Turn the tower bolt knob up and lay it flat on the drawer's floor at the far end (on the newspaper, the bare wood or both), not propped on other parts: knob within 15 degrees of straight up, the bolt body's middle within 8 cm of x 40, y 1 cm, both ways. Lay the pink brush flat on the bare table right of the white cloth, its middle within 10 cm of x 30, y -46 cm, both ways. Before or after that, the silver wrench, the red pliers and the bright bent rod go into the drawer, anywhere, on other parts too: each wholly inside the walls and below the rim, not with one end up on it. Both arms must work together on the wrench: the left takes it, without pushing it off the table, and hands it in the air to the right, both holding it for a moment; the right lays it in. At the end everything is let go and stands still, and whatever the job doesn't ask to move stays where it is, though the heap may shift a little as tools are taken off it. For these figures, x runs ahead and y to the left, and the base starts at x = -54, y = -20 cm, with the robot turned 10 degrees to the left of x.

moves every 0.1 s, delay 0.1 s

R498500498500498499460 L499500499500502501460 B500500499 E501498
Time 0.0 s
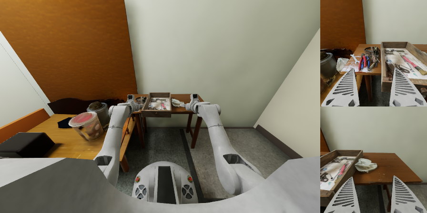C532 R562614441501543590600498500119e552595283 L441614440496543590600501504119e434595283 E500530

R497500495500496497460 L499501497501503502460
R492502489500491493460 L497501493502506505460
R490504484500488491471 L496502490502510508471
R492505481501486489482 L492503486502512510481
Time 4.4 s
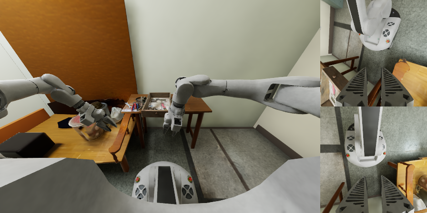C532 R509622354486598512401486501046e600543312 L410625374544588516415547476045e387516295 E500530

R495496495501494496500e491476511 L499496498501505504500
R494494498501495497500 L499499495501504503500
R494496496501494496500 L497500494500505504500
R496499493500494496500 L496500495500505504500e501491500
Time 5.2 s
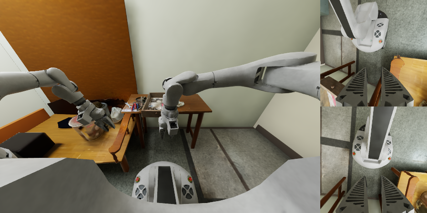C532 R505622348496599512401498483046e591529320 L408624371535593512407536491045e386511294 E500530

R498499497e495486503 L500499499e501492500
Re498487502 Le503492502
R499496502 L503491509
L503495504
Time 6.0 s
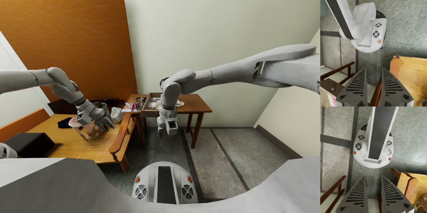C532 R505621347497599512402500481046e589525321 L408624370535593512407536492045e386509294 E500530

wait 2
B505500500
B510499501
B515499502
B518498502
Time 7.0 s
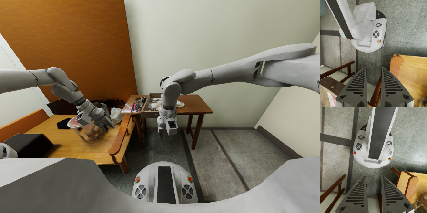C531 R507618350497599512402500481046e591522324 L410620373535593512407536492045e389505296 E500530

B521497502
B521497502
B521496502
B521496502
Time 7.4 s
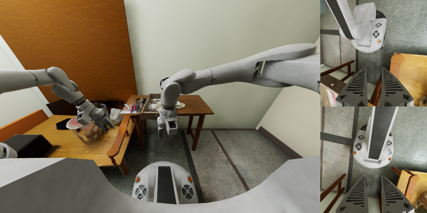C531 R507616351497599512402500481046e591520325 L410619374535593512407536492045e388504297 E500530

B521496502
B521497502
B521497502
B521497502
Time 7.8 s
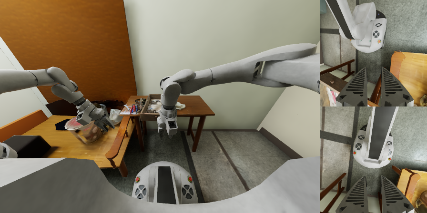C530 R506616356497599512402500480046e590520330 L409618377534593512407536491045e388503300 E500530

B521497502
B521497503
B521497503
B521496503
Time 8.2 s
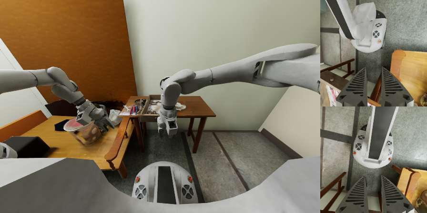C531 R509619349497599512402500481046e594523323 L412622372535593512407536492045e391507295 E500530

B521496502
B522496502
B522497502
B522497502
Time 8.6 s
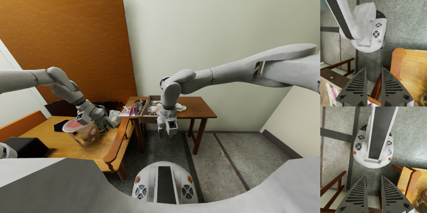C531 R508618347497599512402500481046e593522321 L411621370535593512407536492045e390506293 E500530

B521497502
B521497502
B521497502
B521497502
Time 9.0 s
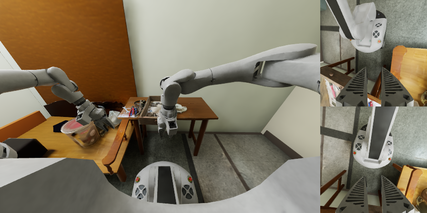C530 R502617346497599512402500481046e587521319 L406619369535593512407536492045e384504292 E500530

B521496502
B521496502
B521496503
B521497503
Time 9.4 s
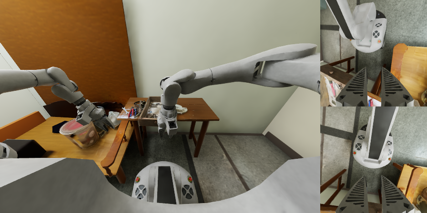C530 R505614351497599512402500481046e589518324 L408616374535593512407536492045e387501297 E500530

B521497502
B521497502
B521497502
B521497502
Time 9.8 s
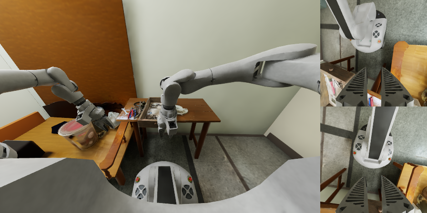C531 R506617350497599512402500481046e591521323 L409620374535593512407536492045e388505296 E500530

B521497502
B521496502
B521496503
B521496503
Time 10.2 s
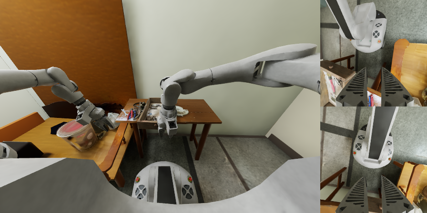C531 R512613352497599512402500480046e597516326 L415615375535593512407536491045e394500297 E500530

B521497502
B521497502
B521497502
B521497502
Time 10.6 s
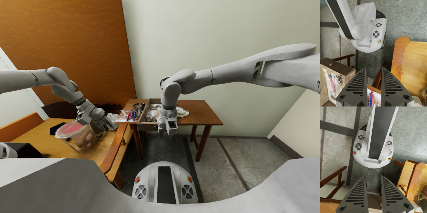C531 R507617350497599512402500481046e591521323 L410619373535593512407536492045e389504296 E500530

B521497502
B521497502
B521496503
B521496503
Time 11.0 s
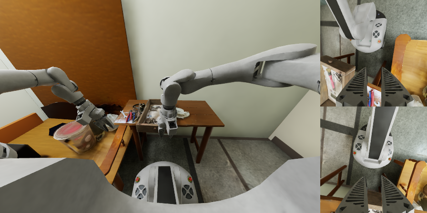C531 R509617347497599512402500481046e593520321 L412619370535593512407536492045e391504293 E500530

B521496502
B521497502
B521497502
B521497502
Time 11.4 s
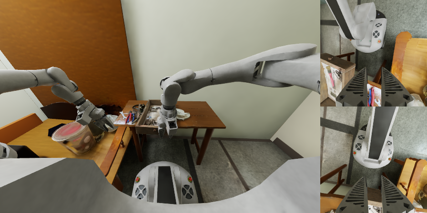C531 R507615351497599512402500481046e591519325 L410618373535593512407536491045e389503296 E500530

B521497502
B521497502
B521497502
B521496502
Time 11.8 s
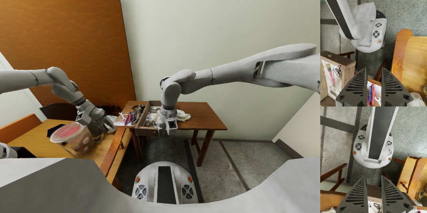C530 R507616352497599512402500481046e591520325 L410618375535593512407536492045e388503298 E500530

B521496503
B521496503
B521497503
B522497502
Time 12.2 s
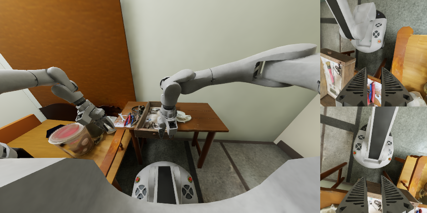C531 R508617349497599512402500482046e592521322 L411620373535593512407536493045e389505296 E500530

B522497502
B521497502
B521496502
B521496502
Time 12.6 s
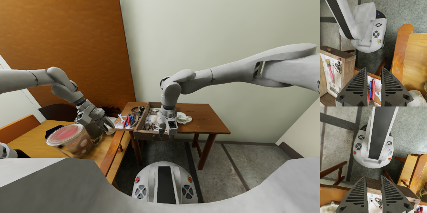C531 R502614350497599512402500481046e587518323 L405617373535593512407536492045e384502296 E500530

B521496502
B521497502
B521497502
B521497503
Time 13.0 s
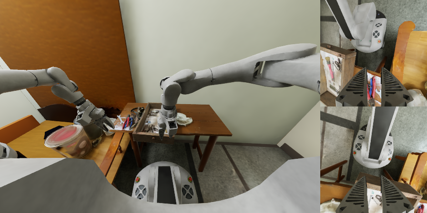C531 R506618348497599512402500482046e590522321 L409620372535593512407536493045e387505295 E500530

B521497503
B521497503
B521497502
B521496502
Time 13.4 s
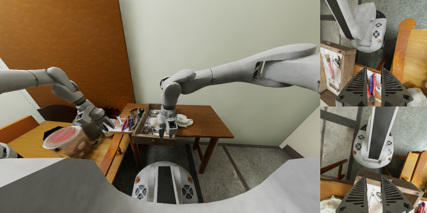C530 R505619350497599512402500482046e589522323 L408621374535593512407536493045e386506297 E500530

B521496502
B521496502
B521497502
B521497502
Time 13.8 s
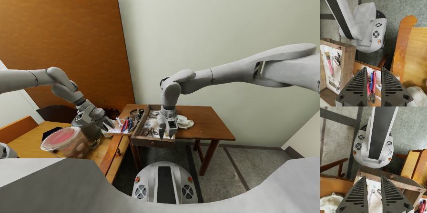C531 R510620347497599512402500479046e595524322 L413622368534593513407536490045e393507291 E500530

B521497502
B521497502
B521497502
B521496502
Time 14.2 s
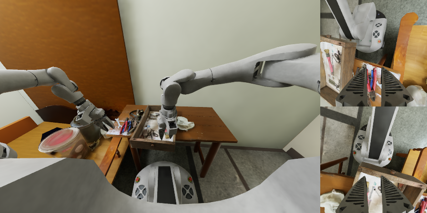C532 R507620348497599512402500480046e592524322 L410622369534593513407536491045e389507292 E500530

B521496502
B521496502
B521497503
B521497503
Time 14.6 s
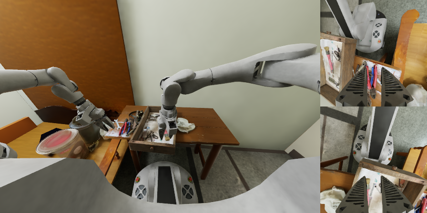C531 R505616349497599512402500482046e589520322 L408618373535593512407536493045e386503296 E500530

B521497502
B521497502
B521497502
B521496502
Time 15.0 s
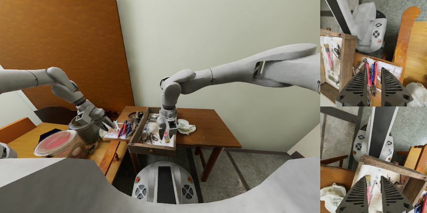C531 R507619351497599512402500481046e591522324 L410621374535593512407536492045e388506297 E500530

B521496502
B521496502
B521497503
B521497502
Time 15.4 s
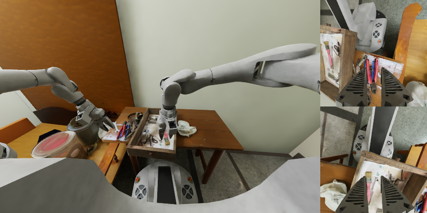C532 R506618349497599512402500480046e590522323 L408621371535593512407536491045e388506294 E500530

B521497502
B521497502
B521497502
B521497502
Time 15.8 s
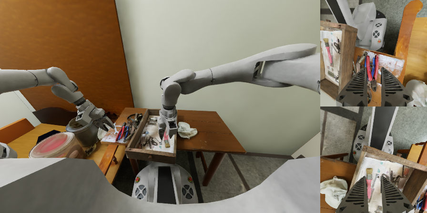C531 R509623345497599512402500481046e593526319 L412625368535593512407536492045e391510291 E500530

B521496503
B521496503
B521496503
B521497502
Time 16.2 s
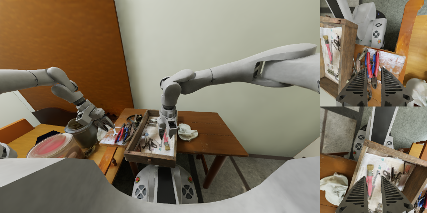C531 R506616353497599512402500481046e591520327 L409619375535593512407536491045e388504298 E500530

B521497502
B521497502
B521497502
B521497502
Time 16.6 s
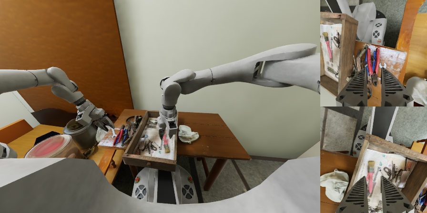C531 R506617349497599512402500480046e591520323 L409619372535593512407536491045e388504294 E500530

B521497502
B521497502
B521497502
B516497502
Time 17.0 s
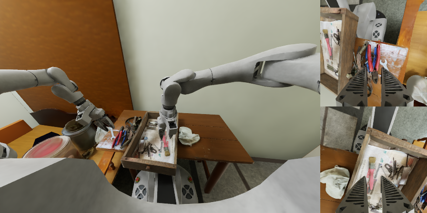C531 R505612348497599512402500483046e589516320 L409614372535593512407536493045e386500295 E500530

B511498501
B507498501
hold
hold
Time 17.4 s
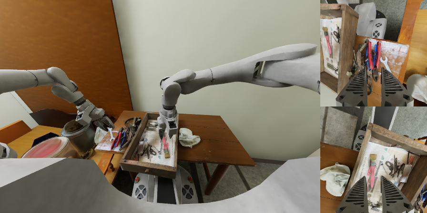C531 R505618350497599512402500482046e590522323 L409621374535593512407536492045e387506296 E500530

hold
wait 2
R500503502500501500495
R500507503500501500495
R499515505500502500493e494491502 L501504502500500500516
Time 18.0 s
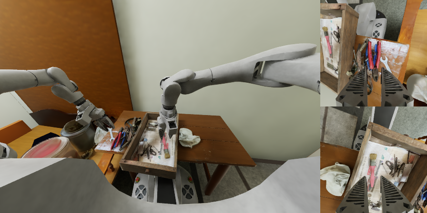C531 R505619351497599512402499482041e589522323 L409621373535593512407536492045e387506297 E500530

R499521507500503500500e491490504 L503508504500501500516
R497519512501503500500 L505517507499501501508e512499517
R498525509 L507524510e516501522
R499529506e490503504 L510519517
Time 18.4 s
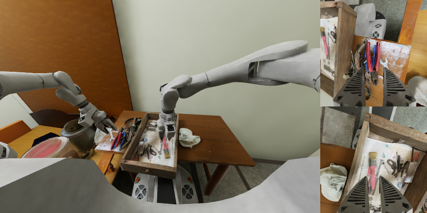C531 R505628354498599512401499486036e586521324 L410627375534593510407535493060e390507301 E500530

R499527503500501500500e490499504 L510522511
R497513506 L507520503
R498510505 L506517501
R500512503 L505516501
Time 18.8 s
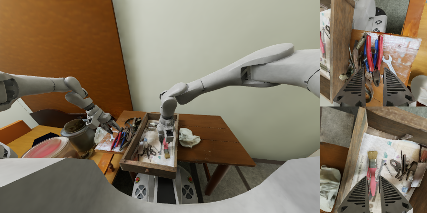C531 R505636355498599512401499487036e584522325 L414634379534593511407535493060e393509306 E500530

R501513501 L504515501
R500511501e494498502 L503513500e507502508
R500507500e494495502 L502508500e506499507
R498502502 L502500506
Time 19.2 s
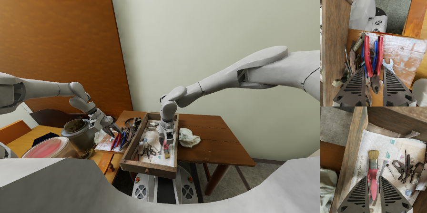C531 R505640355498599512401500487036e583523326 L415640378534593510407535493060e395511307 E500530

R499503501 L503503504
R500505501 L502506502
R500506500 L502508500
R500506499 L501506500
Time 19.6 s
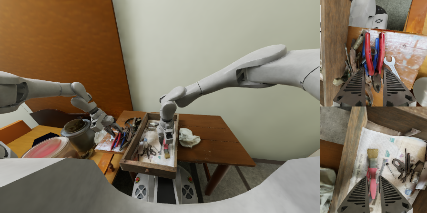C531 R505641355498599512401499487036e582522326 L416641379534593511407535493060e396511309 E500530

R500505500 L501505500
R501505500 L501505500
R501504500500500499495e497498501 L500504500500500500495
R500503500500500499495e497497501 L499502499500500500495
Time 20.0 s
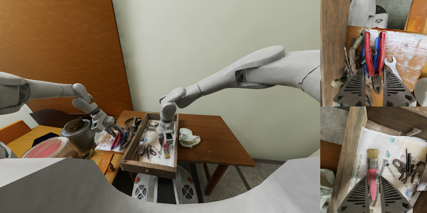C531 R505643355499599512401500487033e582523326 L417642380535593511407535493058e396512309 E500530

R499500501500500500490 L499502499500500500490e504498503
R500500500500500501490 L499502499499500500490e504498504
R500500500500500500490 L502497504500501500490
R500500500500500500490 L500500500500500500490
